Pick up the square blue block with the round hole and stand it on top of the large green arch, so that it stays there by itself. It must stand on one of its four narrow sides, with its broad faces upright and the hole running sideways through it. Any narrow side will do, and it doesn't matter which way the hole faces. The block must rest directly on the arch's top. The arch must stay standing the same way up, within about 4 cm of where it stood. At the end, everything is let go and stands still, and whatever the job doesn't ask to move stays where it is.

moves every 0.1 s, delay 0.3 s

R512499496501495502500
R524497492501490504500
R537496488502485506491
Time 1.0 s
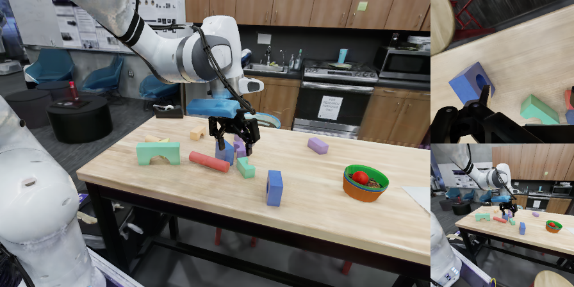C529 R517591391517598490422519560089e425481322

R547495488503482507491
R545496491502483507494
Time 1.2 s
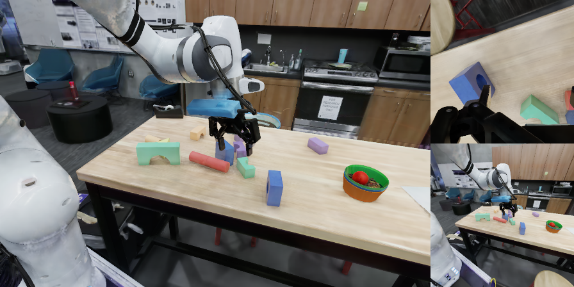C529 R518591390516598490421519558089e426481322

R545500492502483507496
R541502494501484507500
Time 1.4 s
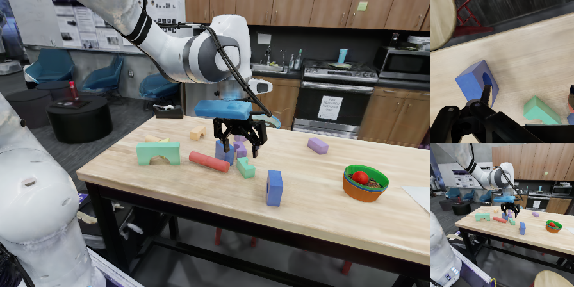C529 R523591387514599493416516552083e427481322

R537503494501485507500
R530502496500488505500
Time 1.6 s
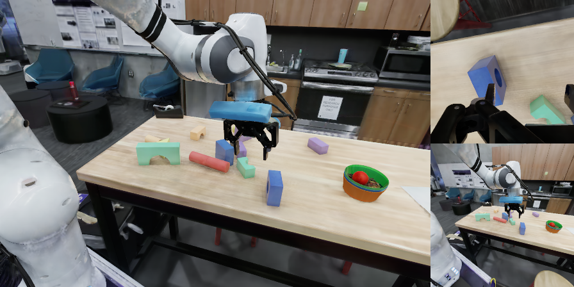C529 R529590385511599496412512545080e431482324

R525504497500489505500
R520505498500490505500
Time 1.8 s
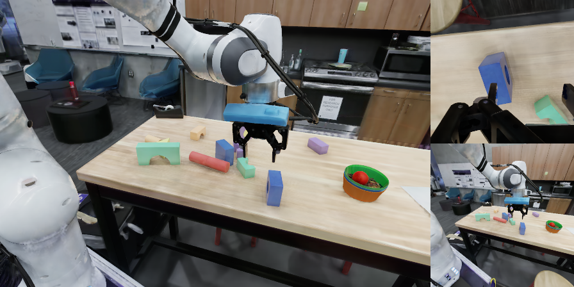C529 R534591383509600497408509538075e434482326

R518505498501491505500
R516504498501492504500
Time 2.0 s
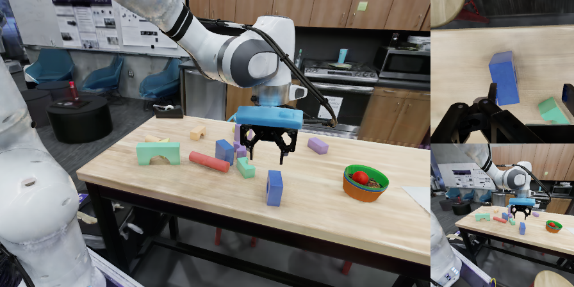C529 R538592382507600498406507533075e437483329

R515503498501494503500
R513503498501494503500
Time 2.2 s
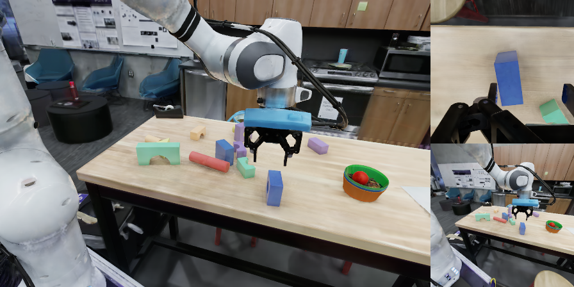C529 R540593382505600498404505528075e439483331

R512502498501494503500
R512502498501494503500
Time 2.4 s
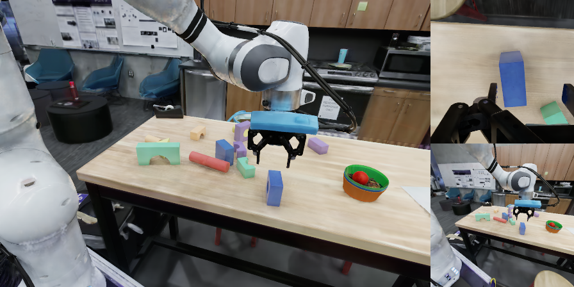C529 R542594381504600499403504525075e441483332

R511501499500496503500
R509499500500497502500
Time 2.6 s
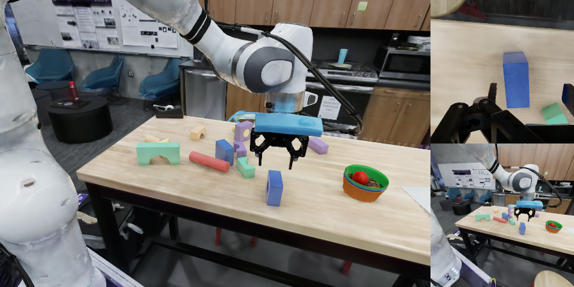C529 R544595381503600499403503522075e442484334

R507498501
R505497501
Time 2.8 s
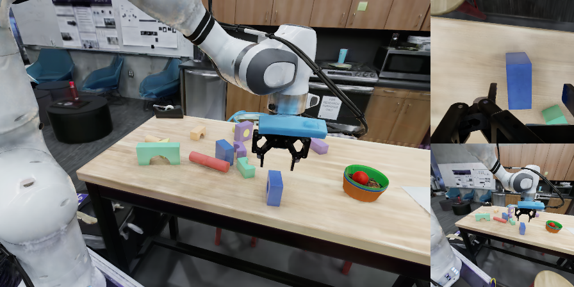C529 R545596380502600500402502520075e443484334

R504497501
R503497501
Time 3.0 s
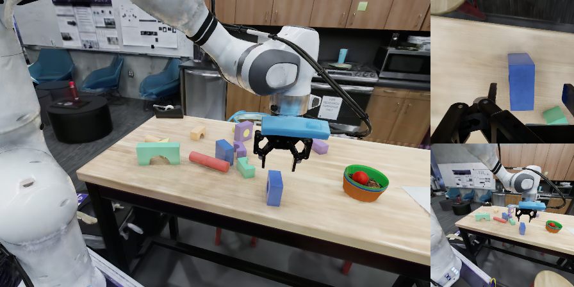C529 R546596380502600499402502518075e444485335

R503497500
R502498500
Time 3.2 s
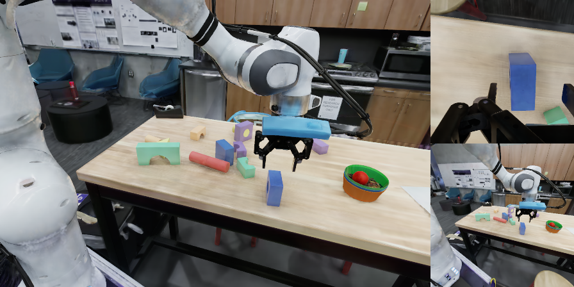C529 R546596380502600499402502518075e444485335

R502500499
R501500500
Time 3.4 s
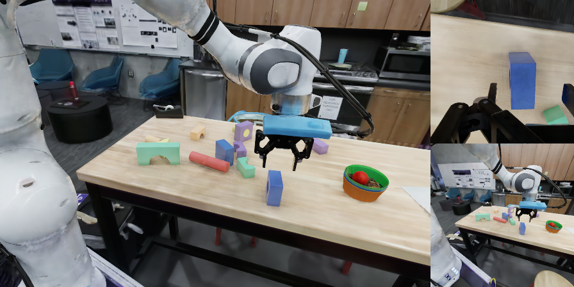C529 R546596381501600500402501518075e444485336

hold
hold
